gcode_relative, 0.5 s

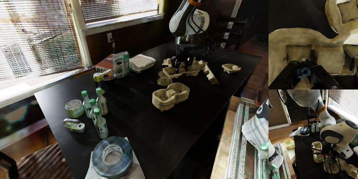R 408 -245 140, -14 9 -99, 64 77 -2, 55. Camera 199 506 540, 50 -64 -58, -80 -59 -4

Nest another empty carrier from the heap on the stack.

G91 G1 X-0.8 Y58.1 Z8.1 A0.6 B0.8 C7.1 S14.7
